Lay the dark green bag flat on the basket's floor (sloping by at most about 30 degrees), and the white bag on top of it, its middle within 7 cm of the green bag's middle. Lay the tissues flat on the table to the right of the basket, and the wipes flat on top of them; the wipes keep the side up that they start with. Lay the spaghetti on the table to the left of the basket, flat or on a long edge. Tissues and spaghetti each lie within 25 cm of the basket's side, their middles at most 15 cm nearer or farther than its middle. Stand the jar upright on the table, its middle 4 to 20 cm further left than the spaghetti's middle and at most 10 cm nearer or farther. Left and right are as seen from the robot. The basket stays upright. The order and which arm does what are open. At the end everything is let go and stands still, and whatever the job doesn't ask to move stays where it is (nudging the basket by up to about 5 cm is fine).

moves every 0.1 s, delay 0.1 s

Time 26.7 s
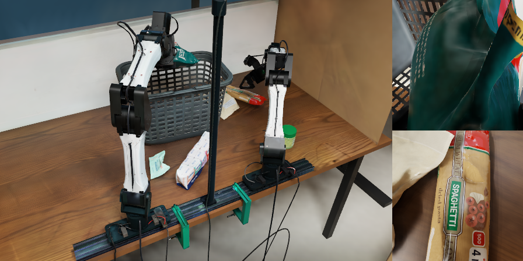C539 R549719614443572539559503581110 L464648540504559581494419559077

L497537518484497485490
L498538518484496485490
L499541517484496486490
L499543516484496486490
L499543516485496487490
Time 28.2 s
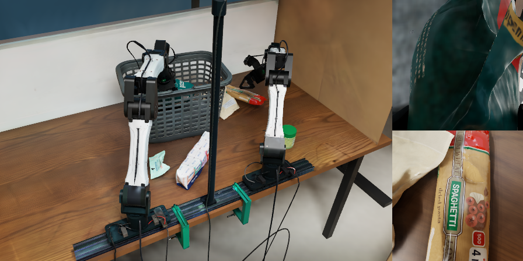C539 R549719614443572539559503581110 L463695558512583554472451582077

L502530499493499501490
L501529498493499500490
L501527498493499500490
L501521497494499500490
L500515497495499499490
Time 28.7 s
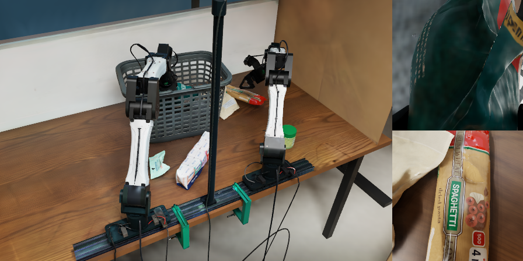C539 R549719614443572539559502581110 L464700559511584553473452583077

L500513497496499499490
L501511497496499499490
L501510497497499499490
L500507497497499499490
L500505497
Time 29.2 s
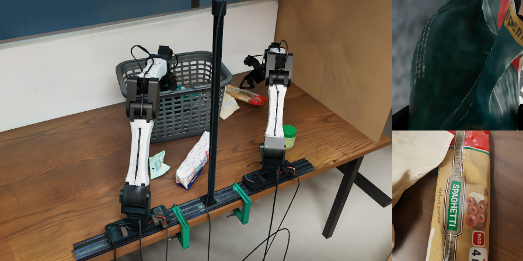C539 R549719614443572539559502581110 L464702559511585551473453584076

L501503497
hold
hold
hold
L500501499500501500534
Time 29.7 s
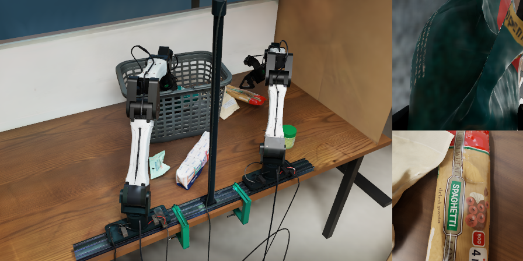C539 R549719614443572539559502581110 L464703558511586550472455585076

L500501499500500500534
L500501499500500500526
hold
hold
hold
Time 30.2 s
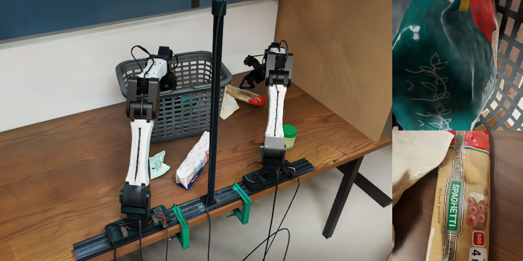C539 R549719614443572539559502581110 L465703558512586550472455585109

hold
hold
L498490498
L498482496502500499500
L497474495504500498500
L497466493505500497500
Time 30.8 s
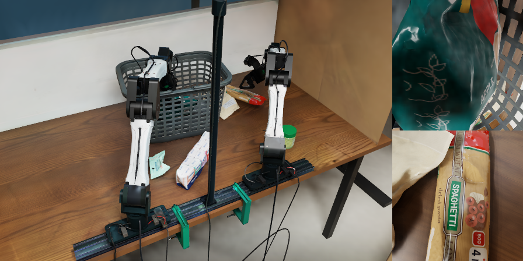C539 R549719614443572539559502581110 L465703558512586549472455585109

L497465493505501497500
L497470494504501497500
L491475501504503497500
L486475508505506497500
L482467512509512500500
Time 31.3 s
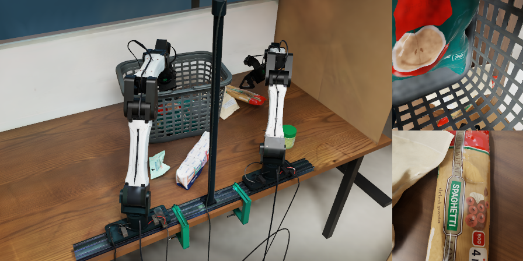C539 R549719614443572539559502581110 L463691557515581556471450581109

L482465514512517503500
L486473508512522508500
L490477503512525512500
L490477496514531519500
L490468491518536524500
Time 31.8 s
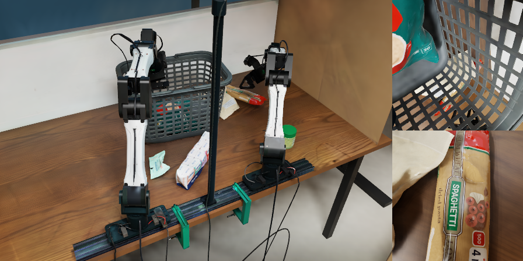C539 R549719614443572539559502581110 L457679561523574564494436576109

L488462484521541530500
L488459478524544534500
L490466474523544536500
L491478473521544537500
L492489475519542537500
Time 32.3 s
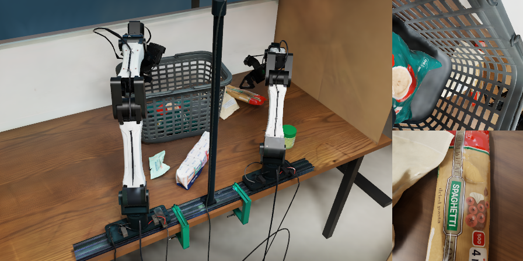C539 R549719614443572539559502581110 L452666554528566570546427550109

L492495476518541537500
L492496475518540537500
L492495475519541537500
L492494475520541537500
L492495475521541538500
